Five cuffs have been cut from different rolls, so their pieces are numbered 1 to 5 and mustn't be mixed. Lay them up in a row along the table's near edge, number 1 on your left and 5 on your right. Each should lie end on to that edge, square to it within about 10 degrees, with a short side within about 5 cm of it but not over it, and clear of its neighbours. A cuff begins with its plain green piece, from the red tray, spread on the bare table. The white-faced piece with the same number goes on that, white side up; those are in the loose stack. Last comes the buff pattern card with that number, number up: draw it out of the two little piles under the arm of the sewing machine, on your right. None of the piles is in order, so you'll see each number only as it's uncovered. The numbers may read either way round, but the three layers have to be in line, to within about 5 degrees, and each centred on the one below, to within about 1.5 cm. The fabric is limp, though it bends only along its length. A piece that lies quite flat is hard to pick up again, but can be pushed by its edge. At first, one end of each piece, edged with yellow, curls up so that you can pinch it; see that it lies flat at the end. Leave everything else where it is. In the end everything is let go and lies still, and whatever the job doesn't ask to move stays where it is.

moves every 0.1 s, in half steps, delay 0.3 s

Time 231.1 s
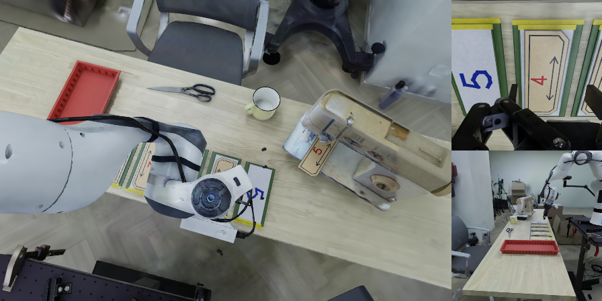C570 R508707294506597522404499527080e429564253

hold
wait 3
R511498506500502500500e505504504
R542490524503506500500e515512510
R588480547506512499500e534524518
R629470558508518499500e555536525
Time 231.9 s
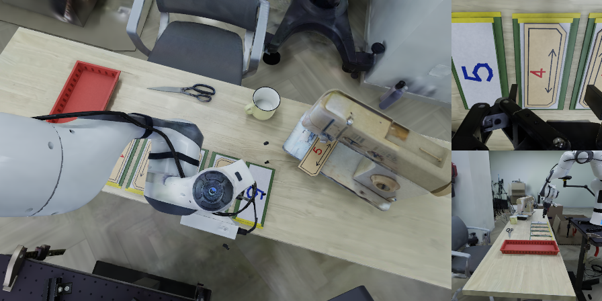C570 R508706295505598521404499528080e430564252

R651464555508520499500e569544523
R662460546506520499500e574550520
R667458534502520501500e581556515
R661462516499520502500e585556508
R642466501499520502500e578552500
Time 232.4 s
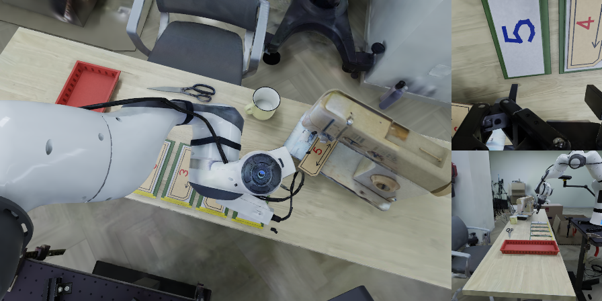C570 R541697307511596527410498543080e442572256

R617474490497518500500e566544495
R587482489496512499500e549536494
R550490492497508500500e531522494
R517496498e510508498
hold
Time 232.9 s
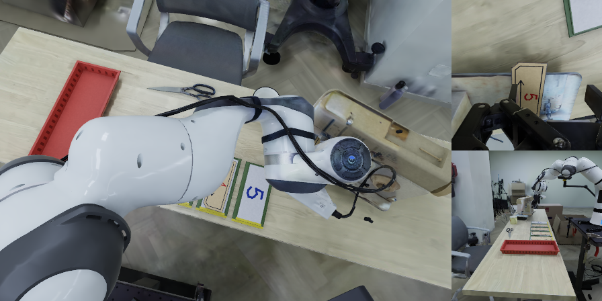C570 R575690307515596523418499557080e459583257

hold
hold
R503498497
hold
hold
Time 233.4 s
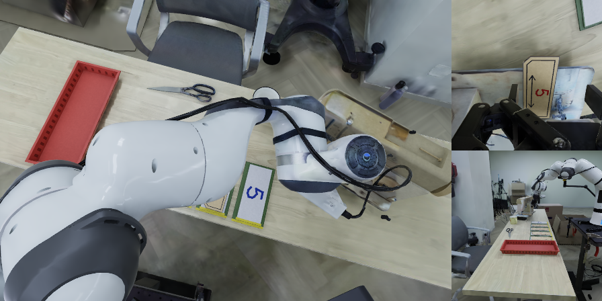C570 R577689307515596523419499559080e462586257

hold
R500524500
R500548500
R502570504
R505572507
R505566507
R505536504
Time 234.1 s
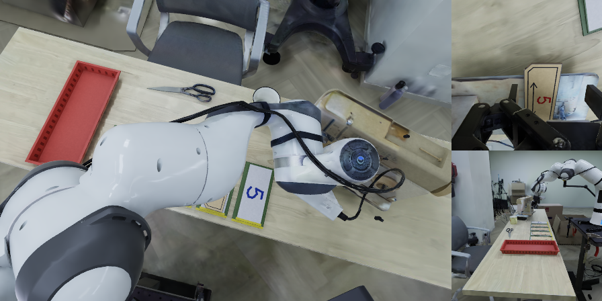C570 R577698306515597521419499559080e463589257

R506530508
R505530512
R506540508
R511530512
R510516516
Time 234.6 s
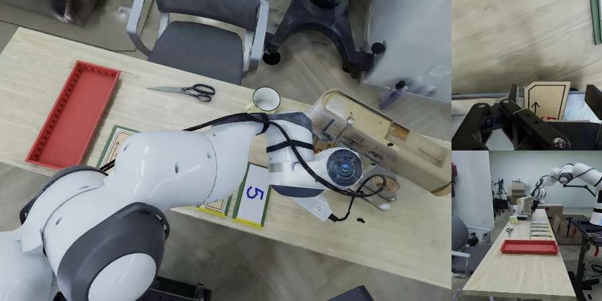C570 R577710307515596522419499559080e466597259

R508512515
R507514511
R508510512
R508508515
R506508508
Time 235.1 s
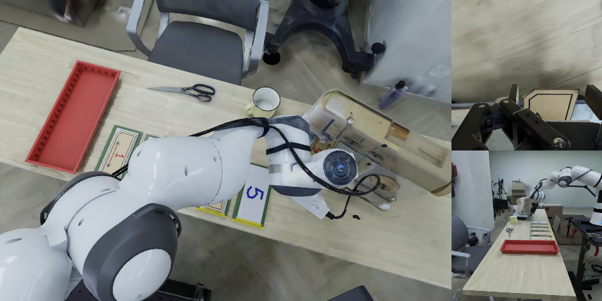C570 R579715309515596522419499559080e469603259

R506506508
R507506511
R507506511
R505504504
hold
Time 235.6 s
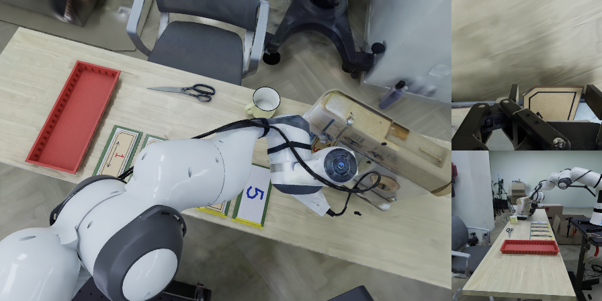C570 R581717311515596522419499559080e470606258

R500498503500500500460
R500500503500500500460
R499500502500500500460
R500500500500500500460
R500500500500500500460
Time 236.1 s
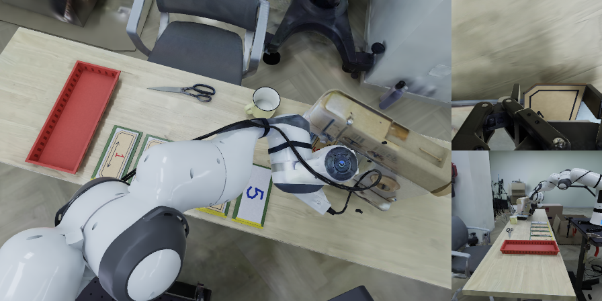C570 R581717312515596522419499559068e471608258

R500500500500500500460
R489492485
R479482469
R463480451
R455484447
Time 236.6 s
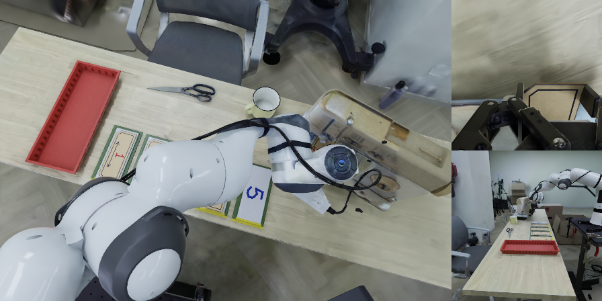C570 R581717311515596522419499559068e469605258

R455492442
R458492444
R458490444
R456490443
R451492449501496498490
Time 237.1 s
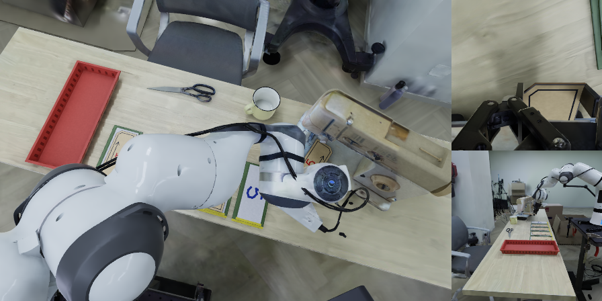C570 R571714298515596522419499559068e464593258

R445496454501494498490
R445498457501494498490
R441502464500484500490
R438502475500476500490
R438506480503476500490
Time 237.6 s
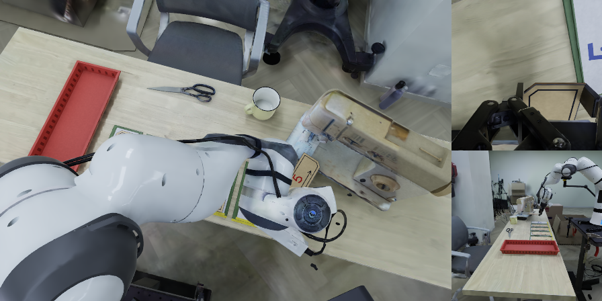C570 R559713284514596522417499556068e459581255

R444506482501480498490
R461506488501486498490
R468502492501488498490
R472502493501490498490
R474502491500492500490
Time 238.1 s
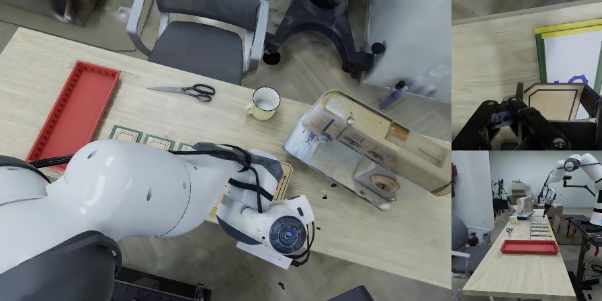C570 R544715279509596525408499538068e456573252

R481502495500492500490
R490500497
R491498498
R487500497501496498490
R484502494501494498490
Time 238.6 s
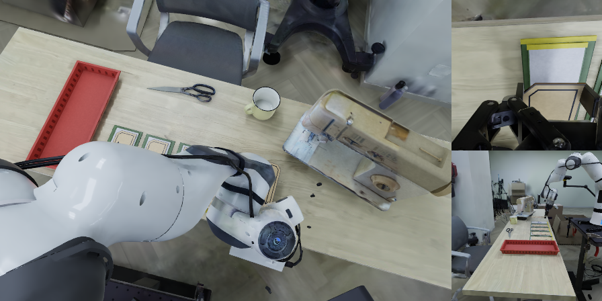C570 R539716278507596526405499531068e455571251

R487500494501496498490
R488498495500496500490
R491498498
R497500500
hold
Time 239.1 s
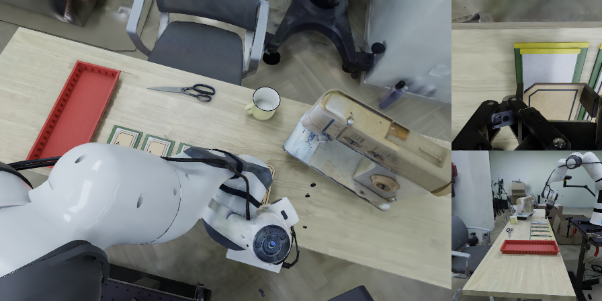C570 R535716277506596526404499527068e455570251

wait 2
R501524498497500500490
R501548498494500501490
R501556498
R503542503497502500490
R503520503
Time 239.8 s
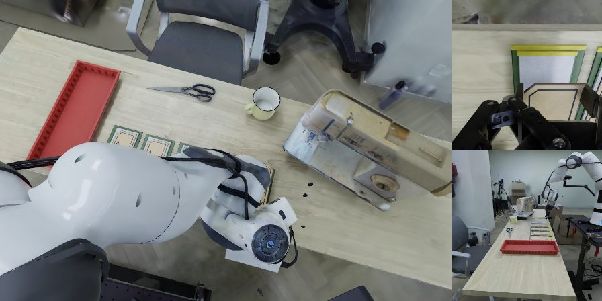C570 R535721277505597524403499526068e455572252

R503516503497500500490
R502516501
R502514501
R500506500
hold
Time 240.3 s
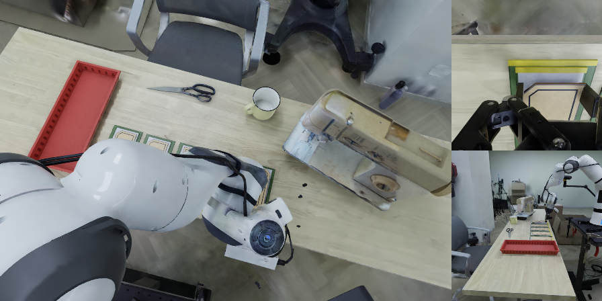C570 R535727277505597522404499526068e457578255

R502500501500500500514
R500500500500500500513
R500498500500500500513
R500496500500500500506
R502470501
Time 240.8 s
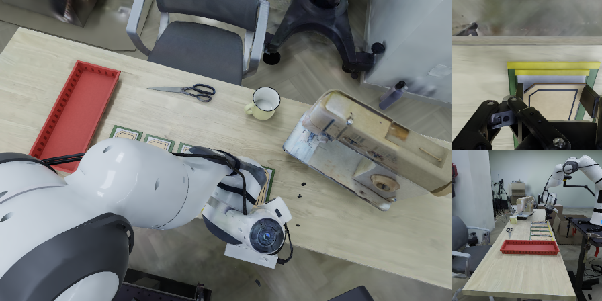C570 R535729277505598521404499526071e457579256

R500446503
R503420518
R503414534
R506424536
R503436531
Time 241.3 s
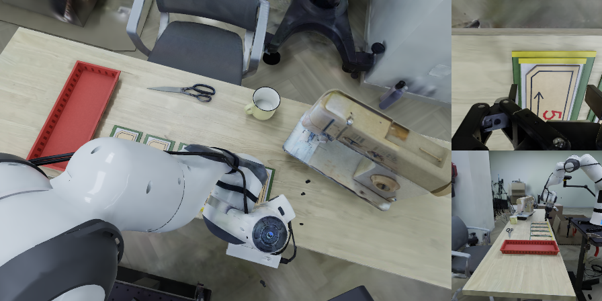C570 R536719279505597522404499526081e454574254

R501470511
R500492503
R499506494
hold
hold
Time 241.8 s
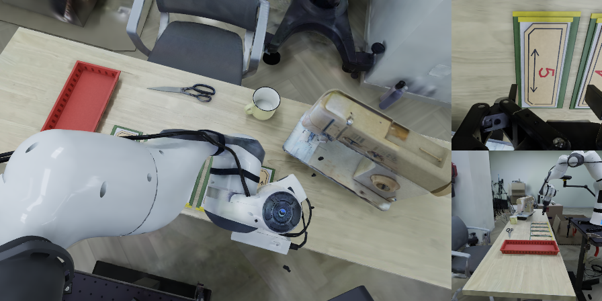C570 R537706286505598522404499526081e449567250

hold
hold
hold
hold
hold
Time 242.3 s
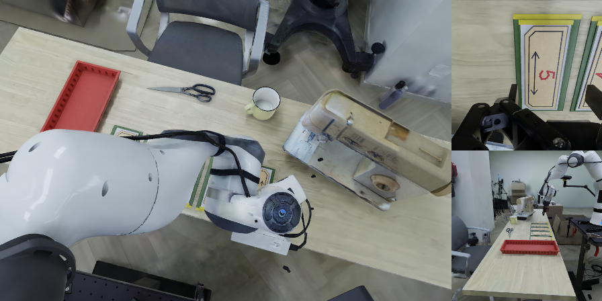C570 R537706285505598521404499526081e449567251

hold
hold
hold
hold
hold
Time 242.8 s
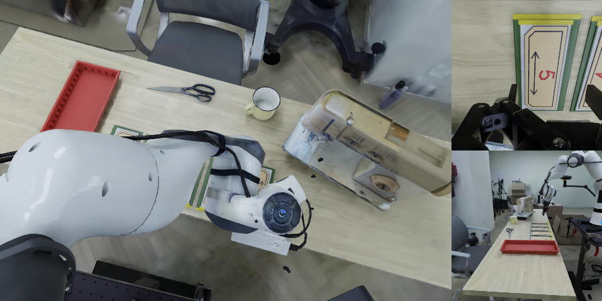C570 R537706285505598521404499526081e449567251

hold
hold
hold
hold
hold
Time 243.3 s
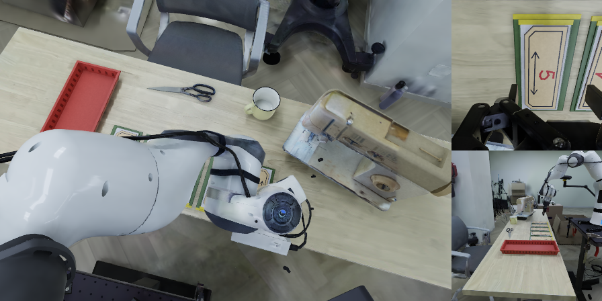C570 R537706285505598521404499526081e449567251

done
